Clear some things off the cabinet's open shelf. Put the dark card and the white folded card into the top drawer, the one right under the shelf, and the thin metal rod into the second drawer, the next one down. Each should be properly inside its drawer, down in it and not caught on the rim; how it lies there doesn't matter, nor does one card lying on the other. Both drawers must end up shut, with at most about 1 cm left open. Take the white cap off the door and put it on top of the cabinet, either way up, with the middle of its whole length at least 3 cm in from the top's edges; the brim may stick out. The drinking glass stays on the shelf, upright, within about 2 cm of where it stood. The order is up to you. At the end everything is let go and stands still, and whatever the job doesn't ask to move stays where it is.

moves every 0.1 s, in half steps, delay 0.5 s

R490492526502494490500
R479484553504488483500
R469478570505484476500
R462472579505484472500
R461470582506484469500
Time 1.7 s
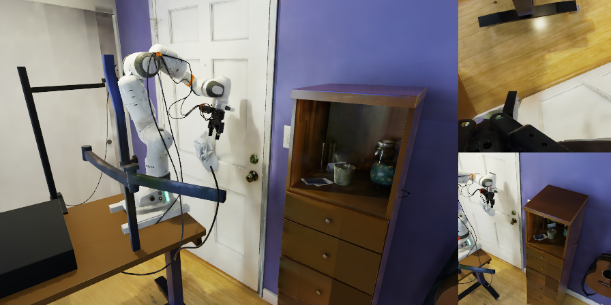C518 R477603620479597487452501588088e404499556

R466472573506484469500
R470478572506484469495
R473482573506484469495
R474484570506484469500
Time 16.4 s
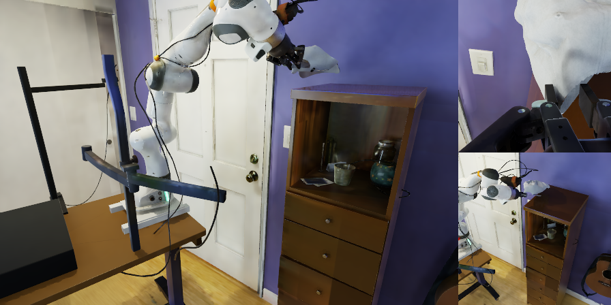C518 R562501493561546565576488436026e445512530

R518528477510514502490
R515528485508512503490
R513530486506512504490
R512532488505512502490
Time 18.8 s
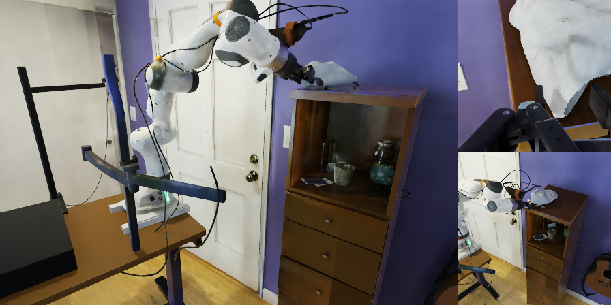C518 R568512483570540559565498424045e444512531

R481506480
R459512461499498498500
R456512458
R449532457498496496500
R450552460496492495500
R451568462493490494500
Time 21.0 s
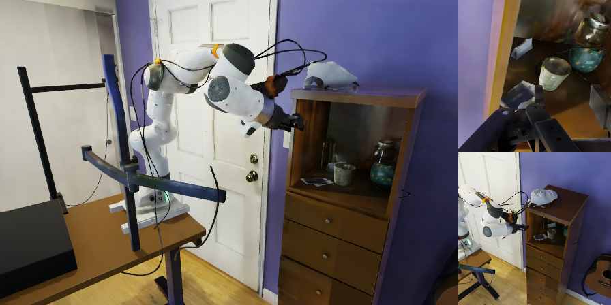C518 R559553466573542555567473431045e444513528

R524566485494500485500
R525570483493500483500
R526578480491500484500
R523564483494502485500
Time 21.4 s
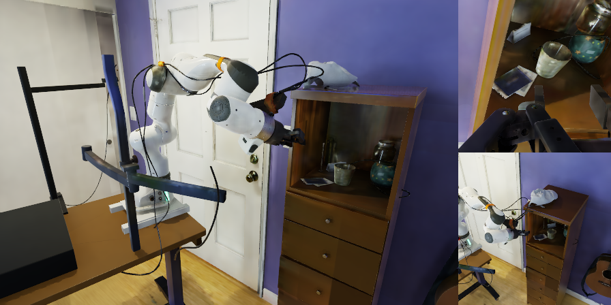C518 R560565465574541553567466433045e446514527

R523568482494502485500
R524570481493500483500
R525578478493500483500
R522564480496500485500
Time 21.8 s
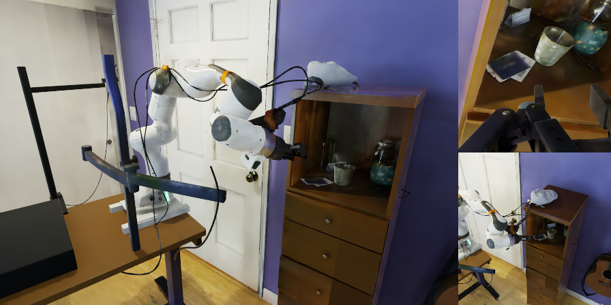C518 R563577463575540552565459436045e450517525

R523568477496502485500
R525570476493502483500
R526578474492500482500
R523562477496500485500
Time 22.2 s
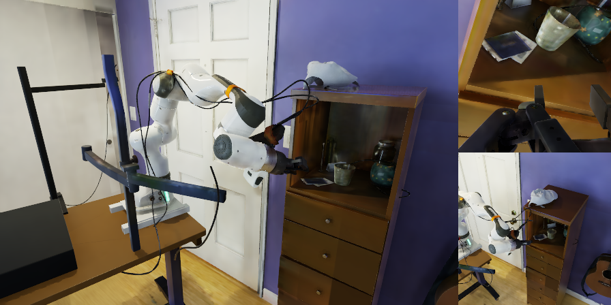C518 R565589462577539550564453439045e453521523

R525566476496500485500
R529568472493502483500
R532576469491502484500
R531562471494502485500
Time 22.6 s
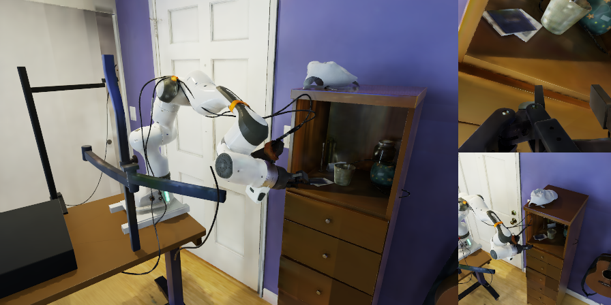C518 R567601461578538549562446443045e457525520

R531566471494500485500
R532570469493500483500
R533580466492500482500
R530566468496500485500
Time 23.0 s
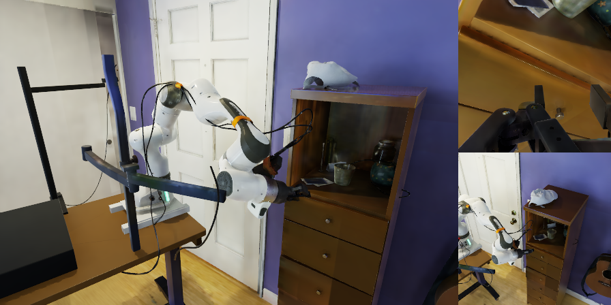C518 R568613460580536548560441446045e460531517

R532570469496500485500
R534572468493500483500
R538578466492502482500
R532564469494502485500
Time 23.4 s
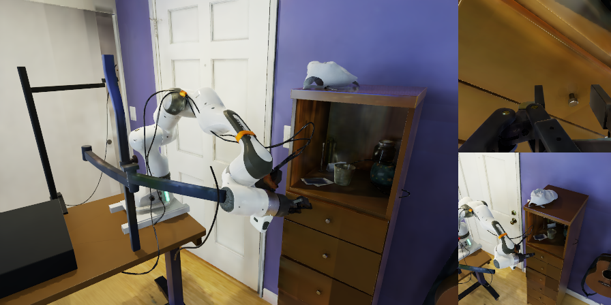C518 R570624459581535547558435450045e463537514

R532570469496502485500
R533574466493502483500
R535578465492502482500
R531566467495502483500
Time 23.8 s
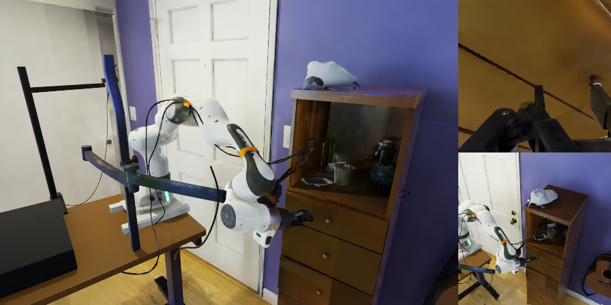C518 R573636457581534547556430454045e466546511

R530560469496502485500
R528550468496502486500
R526542469498502486500
R525534472498502486500
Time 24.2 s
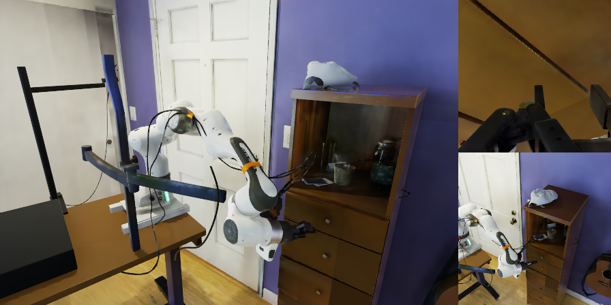C518 R575647456582533546553426459045e468555508

R523528473499504487500
R521524473501504487500
R519518474502504488500
R518516475502504488500
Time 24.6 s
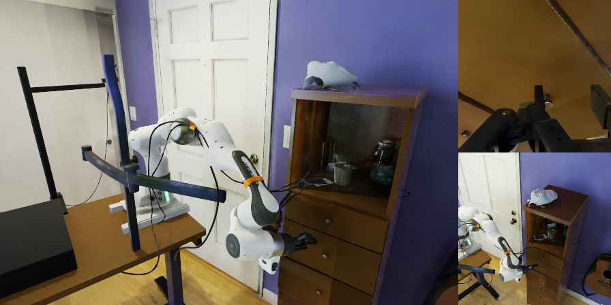C518 R577657455583533546551423462045e469564505

R516514476502504488500
R516514478502506488500
R515510478502506488500
R513504479502506490500
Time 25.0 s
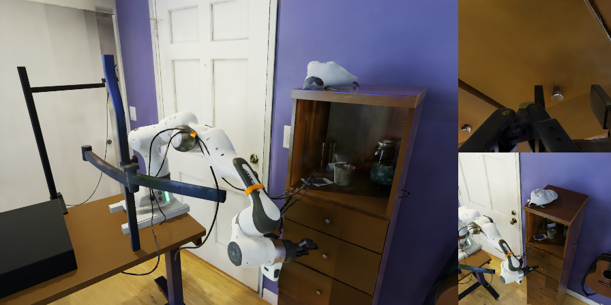C518 R578662454583532546550421464045e469569504

R511500480503506492500
R511496480505506491500
R511494480505506491500
R509494481505506491500
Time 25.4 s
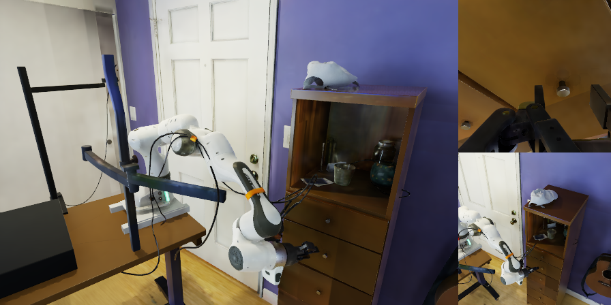C518 R579665454583531546549420466045e469573503

R507498482504504494500
R503500488
R504500494
hold
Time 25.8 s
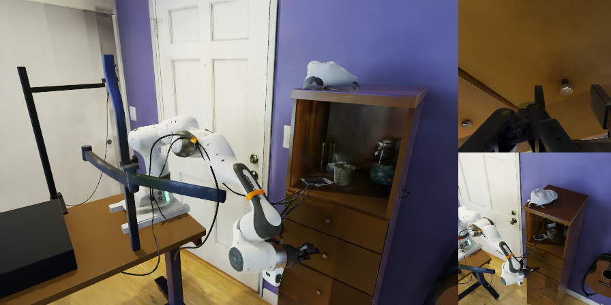C518 R580665453584531546548419466045e469574503

R502498506
R501496506
R500498504
R497498503
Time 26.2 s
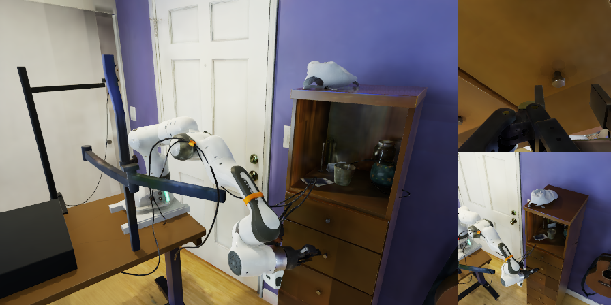C518 R580665450585528544545419464045e468576502

R497498503
R497500503
R497500503
R497498503
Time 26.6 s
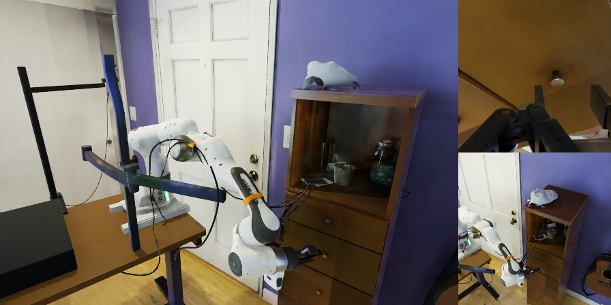C518 R581665450585527544545418464045e468577502

R519508514
R539516525
R557524530
R567532530
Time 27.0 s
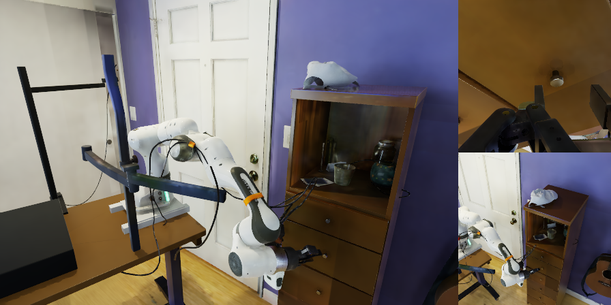C518 R581665450585527544545419463045e468577502

R558532519
R547526508
R528518494499504498460
R516510487498506496460
R510506487498504496460
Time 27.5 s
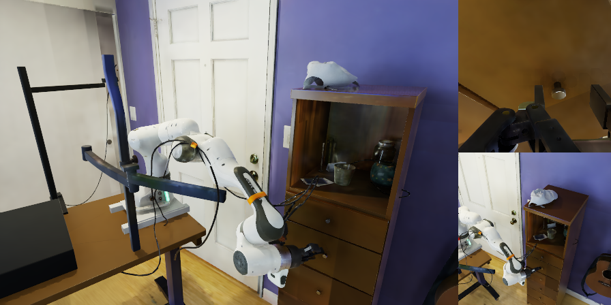C518 R586666456584528546546419464045e470580503

R509506490499504498469
R507506491499504498480
R506508493499504498486
R506508493499504498486
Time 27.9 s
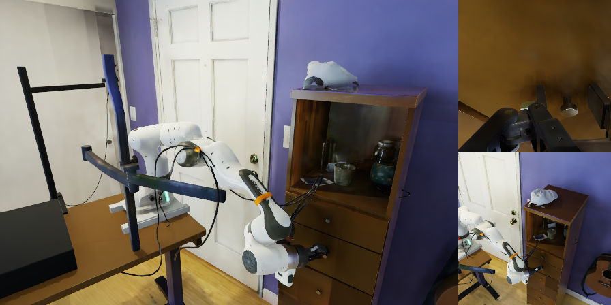C518 R591668458584528546547419464031e471584505

R506508493499504498486
R506508493
R506508493
R506508493
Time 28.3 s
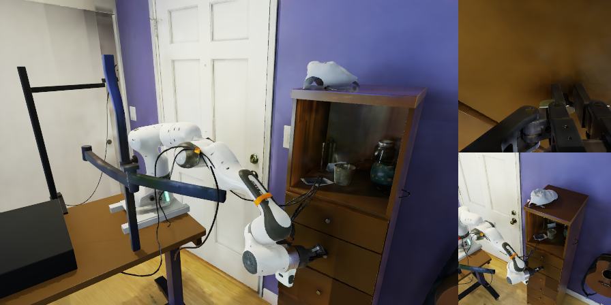C518 R591668457584528546546419464015e471584504

R506508493
R495508478
R484508463497506499490
R465510439494512502490
R448510416491518504490
R448510416489518505490
R438510402486522508490
R433510396483526512490
R443510409483524512490
R439510404481526512490
R435510400481526512490
R445510413482524510490
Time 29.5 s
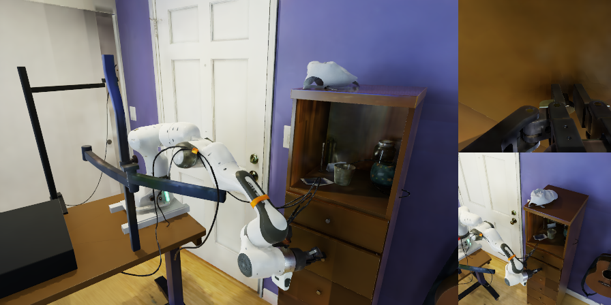C518 R587668451586528543545419462015e469583503

R439510404482524510490
R435510400481526511490
R444510411482522510490
R439510404482522510490
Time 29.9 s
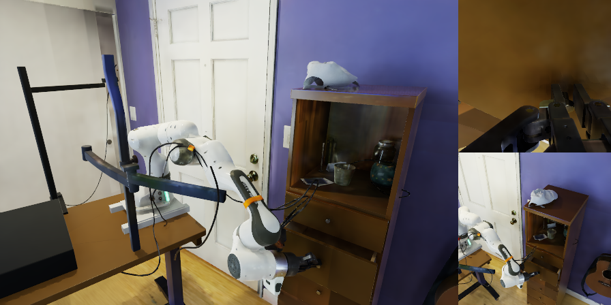C518 R580668442587532537545419462015e467580501

R435510400484522509490
R445510413484520509490
R440510406484520509490
R436510401484520509490
